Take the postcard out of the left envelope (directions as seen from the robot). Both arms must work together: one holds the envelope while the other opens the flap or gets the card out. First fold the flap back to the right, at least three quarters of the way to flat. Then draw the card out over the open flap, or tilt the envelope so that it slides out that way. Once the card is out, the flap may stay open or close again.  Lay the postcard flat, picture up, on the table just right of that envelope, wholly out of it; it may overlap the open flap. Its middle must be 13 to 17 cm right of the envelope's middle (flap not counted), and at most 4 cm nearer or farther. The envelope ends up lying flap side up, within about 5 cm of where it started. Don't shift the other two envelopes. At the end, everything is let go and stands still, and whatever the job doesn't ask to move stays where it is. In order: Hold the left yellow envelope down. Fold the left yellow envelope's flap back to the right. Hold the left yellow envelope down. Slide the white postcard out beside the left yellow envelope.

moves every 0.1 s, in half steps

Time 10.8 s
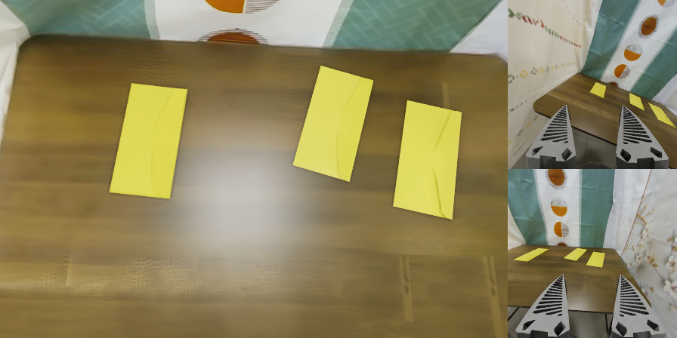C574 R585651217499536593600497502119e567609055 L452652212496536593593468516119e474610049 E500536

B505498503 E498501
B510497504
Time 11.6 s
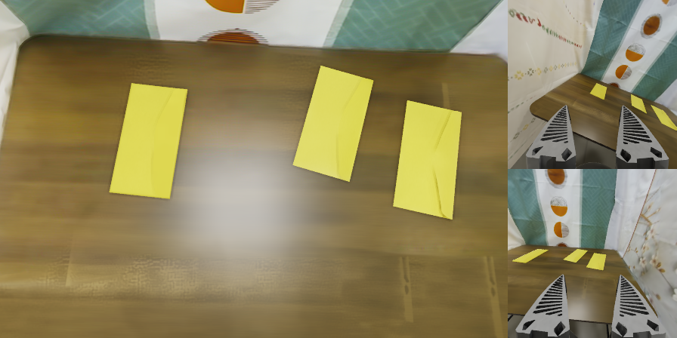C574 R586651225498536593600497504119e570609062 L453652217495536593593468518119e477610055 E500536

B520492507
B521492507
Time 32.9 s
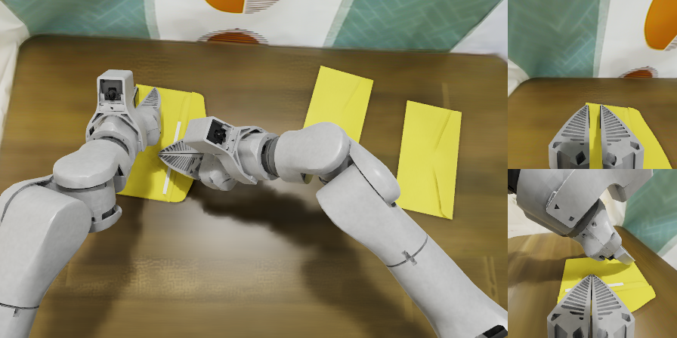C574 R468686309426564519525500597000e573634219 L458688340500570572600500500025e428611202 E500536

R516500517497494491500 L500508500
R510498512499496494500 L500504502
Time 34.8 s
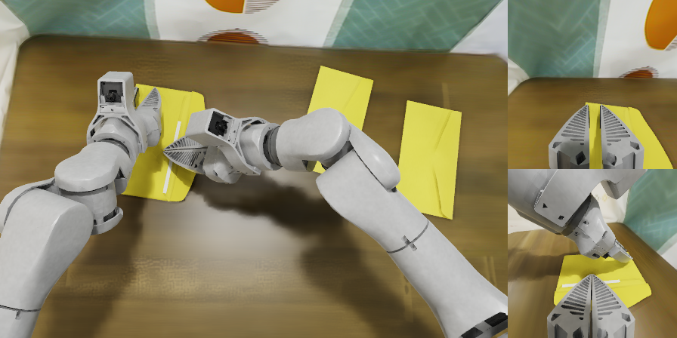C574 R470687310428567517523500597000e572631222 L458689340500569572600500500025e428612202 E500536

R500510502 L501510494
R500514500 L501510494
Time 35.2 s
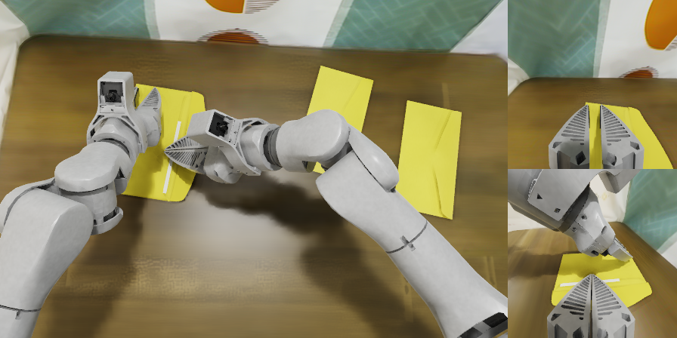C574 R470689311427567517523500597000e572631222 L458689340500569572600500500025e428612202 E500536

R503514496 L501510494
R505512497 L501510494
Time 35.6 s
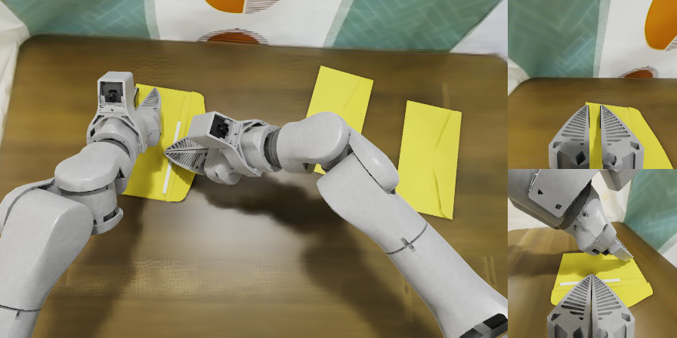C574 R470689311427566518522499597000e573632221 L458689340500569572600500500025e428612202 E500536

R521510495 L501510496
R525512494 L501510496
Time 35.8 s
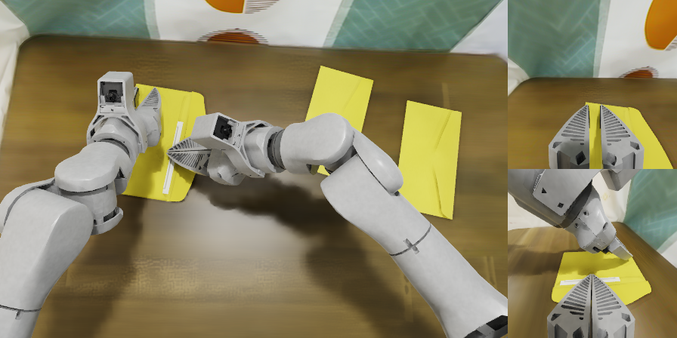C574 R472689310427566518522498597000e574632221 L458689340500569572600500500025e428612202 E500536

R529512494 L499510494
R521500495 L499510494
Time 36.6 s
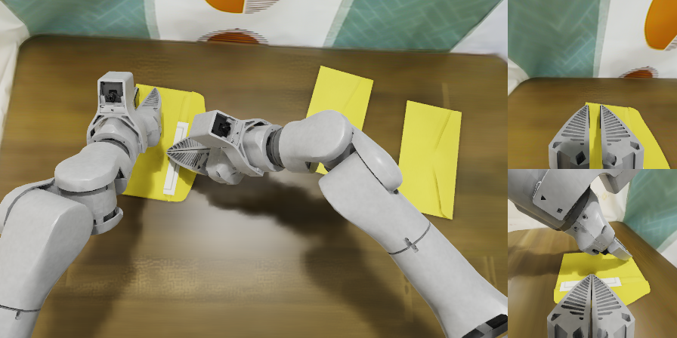C574 R471688310428567517523500597000e573632222 L458689340500569572600500500025e428612201 E500536

R496510501 L501510496
R502512500 L499510494
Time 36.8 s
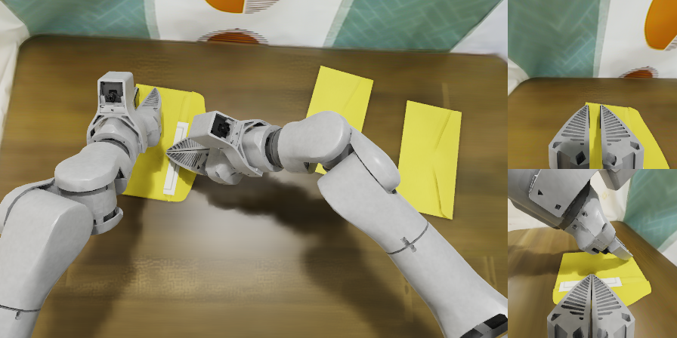C574 R471689310427567517523500597000e573632221 L458689340500569572600500500025e428612201 E500536

R504514499 L499510494
R513512496 L501510496
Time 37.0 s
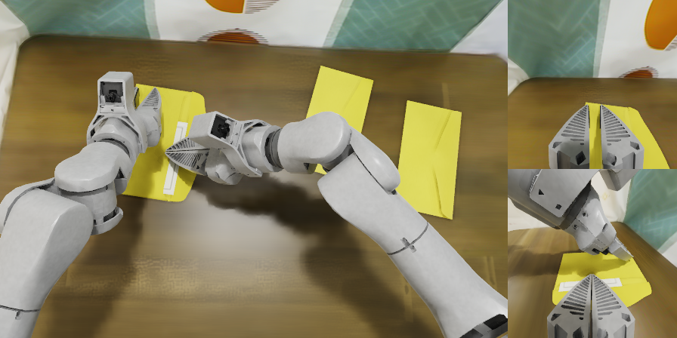C574 R470689311427566517523499597000e573632221 L458689340500569572600500500025e428612201 E500536

R523512495 L501510496
R535512495 L499510494
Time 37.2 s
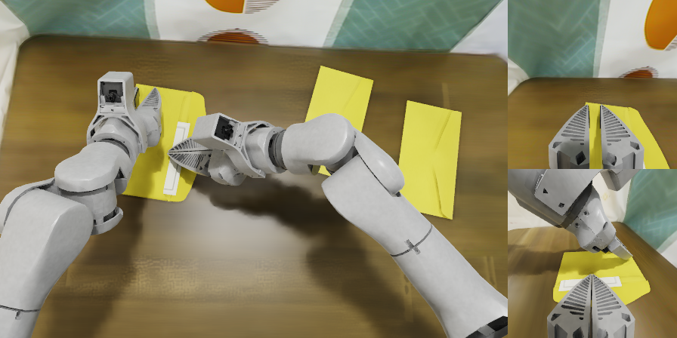C574 R472689310427566518522499598000e575633221 L458689340500569572600500500025e428612201 E500536

R541512494 L499510494
R544514493 L501510496
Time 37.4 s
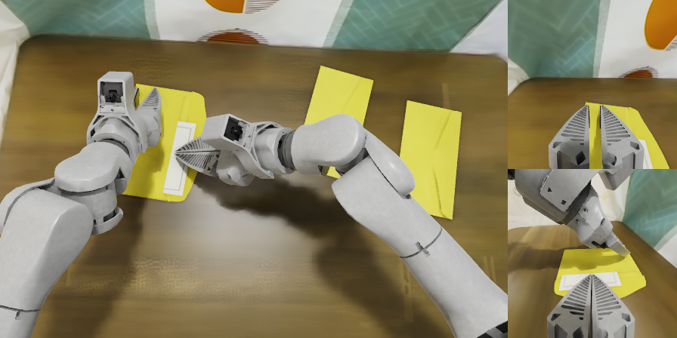C574 R476689310427566518522498598000e577634220 L458689340500569572600500500025e428612201 E500536

R544514491 L501510496
R531514493 L499510494
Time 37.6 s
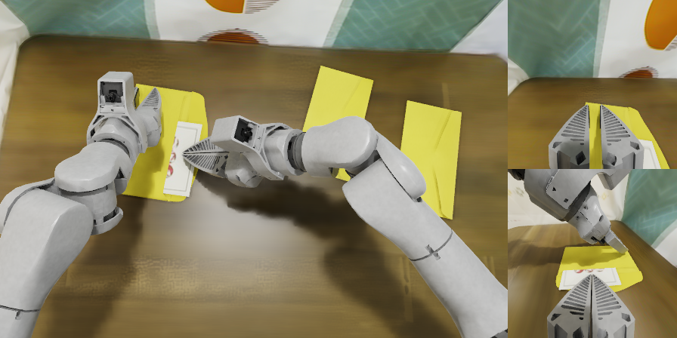C574 R479689310427566518522498598000e580635219 L458689340500569572600500500025e428612201 E500536

R530514492 L499510494
R531514493 L501510496
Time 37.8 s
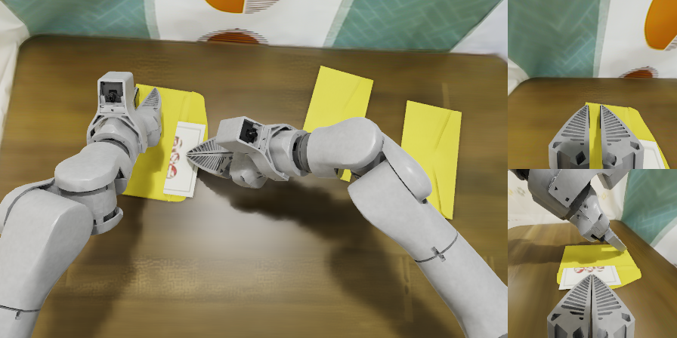C574 R480689309427566518522498598000e581635219 L458689340500569572600500500025e428612201 E500536

R528514492 L501510496
R519500495 L499510494
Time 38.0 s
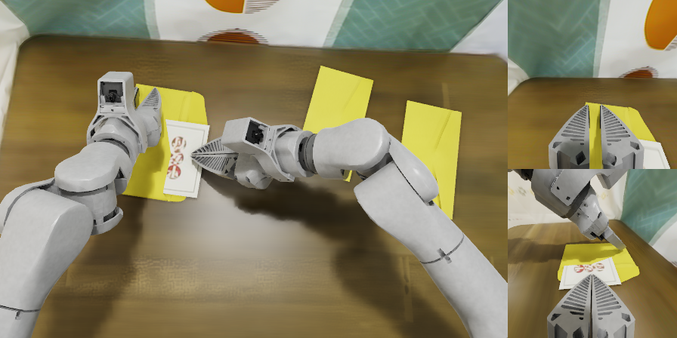C574 R483689309427566518522498597000e583636218 L458689340500569572600500500025e428612201 E500536

R513482496 L499510496
R507486497 L501510496
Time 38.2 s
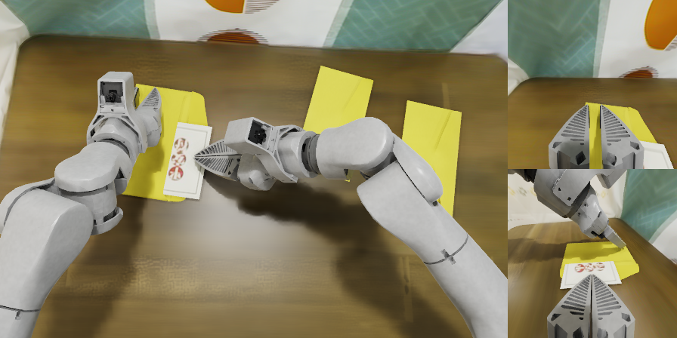C574 R484688308428567517523499597000e583636219 L458689340500569572600500500025e428612201 E500536

R502490502 L499510494
L499510494
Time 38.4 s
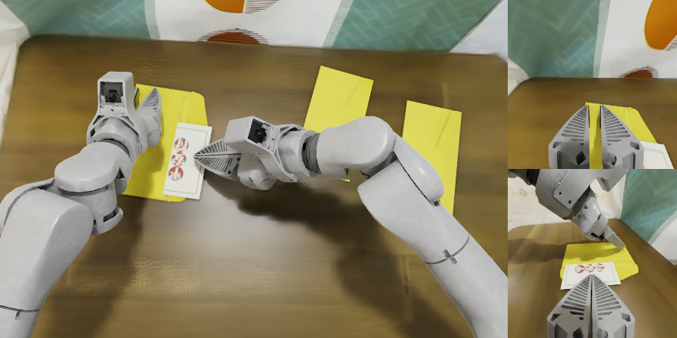C574 R484687308428567517523499597000e583636219 L458689340500569572600500500025e428612201 E500536

L501510496
L501510496
L499510496
L499510496
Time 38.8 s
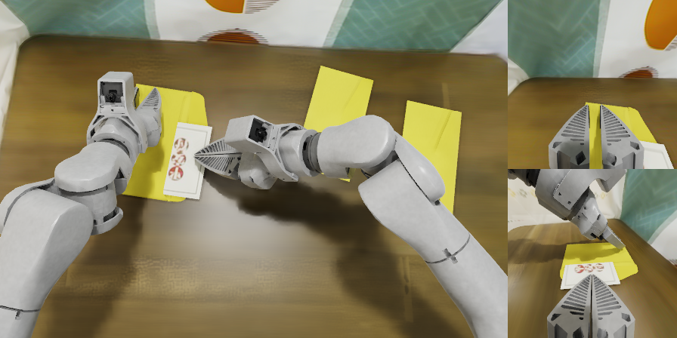C574 R484687308428567517523500597000e583635219 L458689340500569572600500500025e428612201 E500536

L499510494
L499510494
L501510496
L501510496
L499510496
L499510496
R472500500 L499510494
R445498502 L499510494
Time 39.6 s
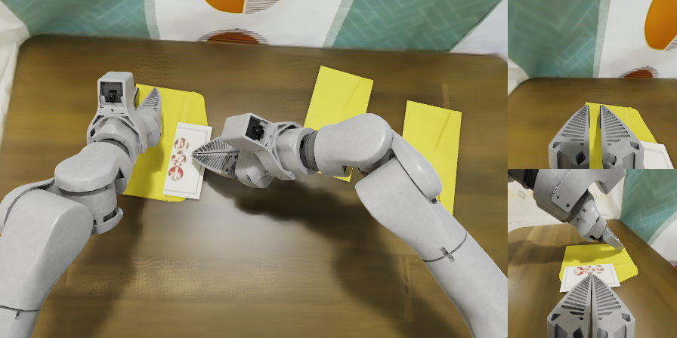C574 R481687309427567517523500597000e581635220 L458689340500569572600500500025e428612201 E500536

R429504499 L501510496
R431512501 L501510496
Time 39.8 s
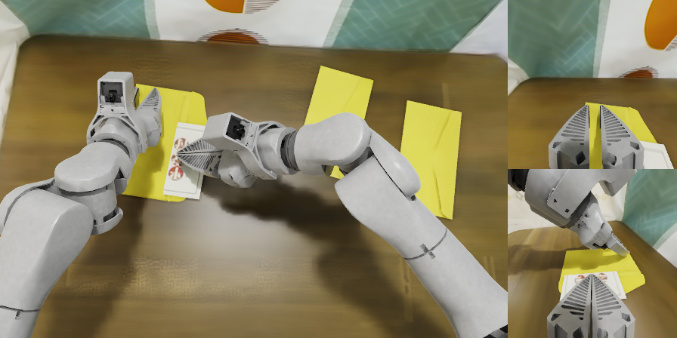C574 R474687309428567517523501597000e576633220 L458689340500569572600500500025e428612201 E500536

R455516501 L499510496
R480516501 L499510496
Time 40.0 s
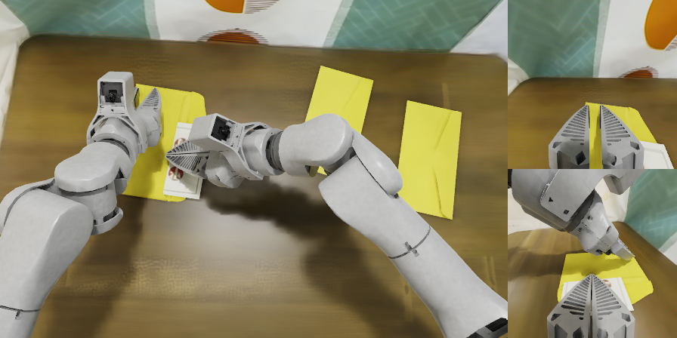C574 R471688309427567517523501597000e573633221 L458689340500569572600500500025e428612201 E500536

R498518500 L499510496
R502518498 L499510494
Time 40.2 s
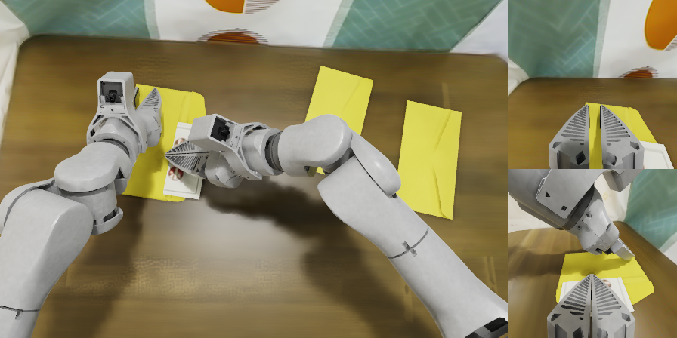C574 R470689309427566517523500597000e573633220 L458689340500569572600500500025e428612201 E500536

R512516498 L499510496
R524514500 L501510496
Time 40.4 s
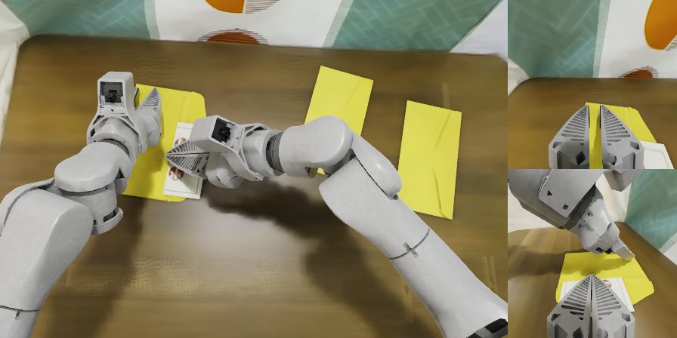C574 R471689309427566517523500597000e574633220 L458689340500569572600500500025e428612201 E500536

R538514500 L499510494
R546514501 L499510494
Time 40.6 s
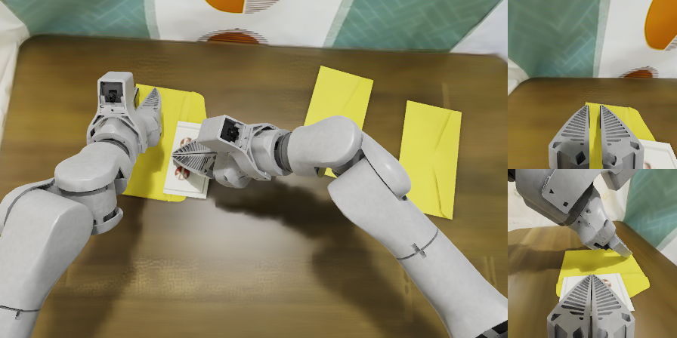C574 R475689309427566517522500597000e576634220 L458689340500569572600500500025e428612201 E500536

R550514504 L501510496
R552516504 L501510496
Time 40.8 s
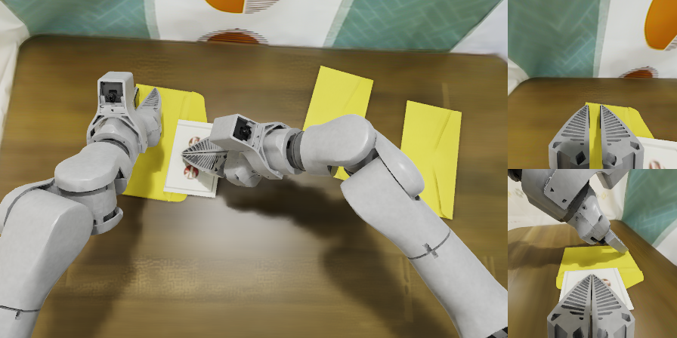C574 R479689310427566517522500597000e579634220 L458689340500569572600500500025e428612201 E500536

R552516506 L499510496
R552516506 L499510494
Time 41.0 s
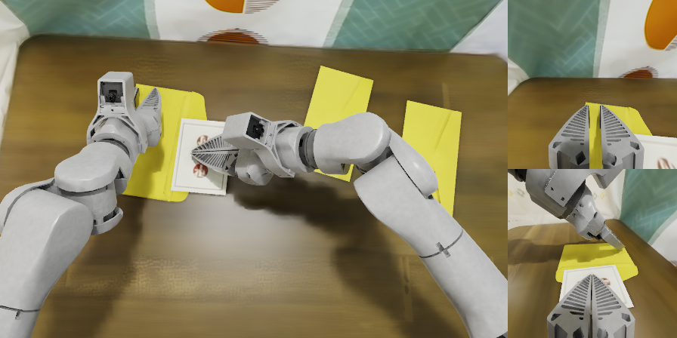C574 R483689311427566517522500597000e582635220 L458689340500569572600500500025e428612201 E500536

R553516508 L499510494
R551516508 L501510496
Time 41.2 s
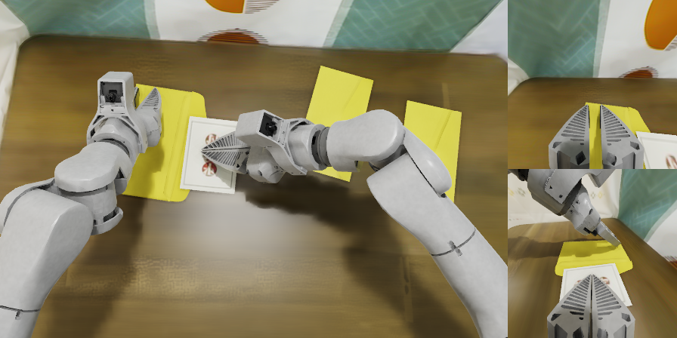C574 R488689312427566517522500597000e584635220 L458689340500569572600500500025e428612201 E500536

R536516506 L501510496
R530516505 L499510494
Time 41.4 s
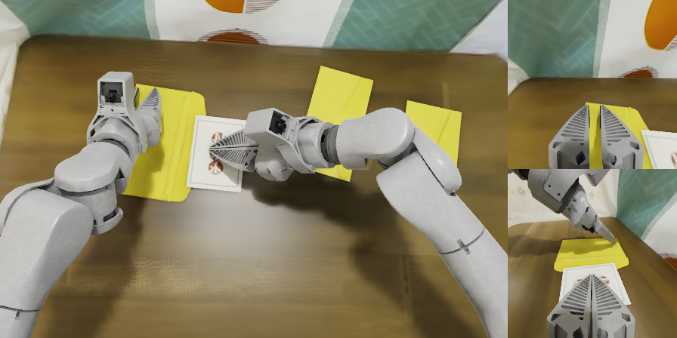C574 R491689312427566517522499597000e586635220 L458689340500569572600500500025e428612201 E500536

R530514505 L499510494
R529514507 L499510496
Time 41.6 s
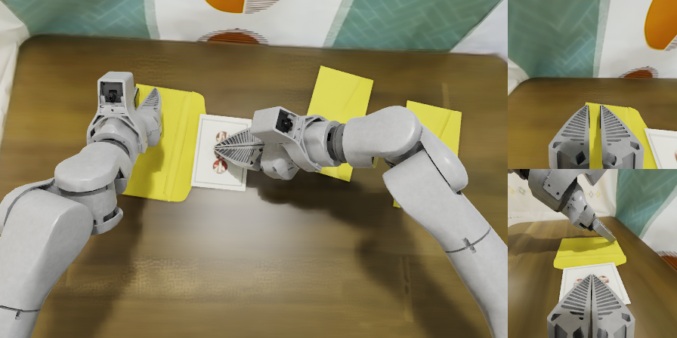C574 R493689313427566517522499597000e587635220 L458689340500569572600500500025e428612201 E500536

R526514504 L501510496
R518514503 L499510494
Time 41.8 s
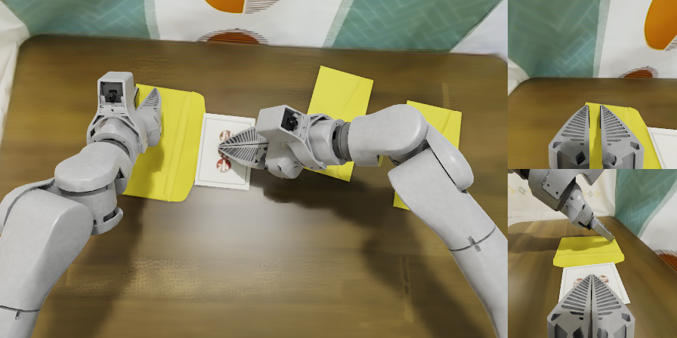C574 R495689314427566517522499597000e588635220 L458689340500569572600500500025e428612201 E500536

R516514502 L499510494
R516514500 L501510496
